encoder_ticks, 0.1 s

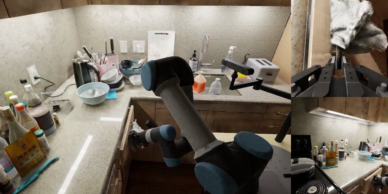R joints -208 -28 136 -247 -70 54, 538 -35 74, 78 -3 -62, -60 -31 -74, 12. Camera 102 535 808, 44 -73 -52, -85 -52 0
-314,1732,3597,-760,1251,2665,12

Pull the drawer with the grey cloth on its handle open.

-338,1686,3652,-698,1220,2596,0
